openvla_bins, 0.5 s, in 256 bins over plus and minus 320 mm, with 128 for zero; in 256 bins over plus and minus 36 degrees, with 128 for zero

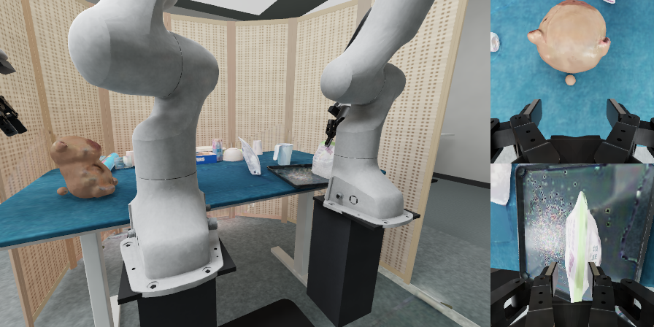R 353 -75 899, -48 88 3, 81 43 39, 33. L -601 -88 577, 35 84 42, 52 19 -83, 70. Camera 251, 1 -98 -22

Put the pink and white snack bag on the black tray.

141 97 125 128 128 129 136 128 128 128 128 128 128 210
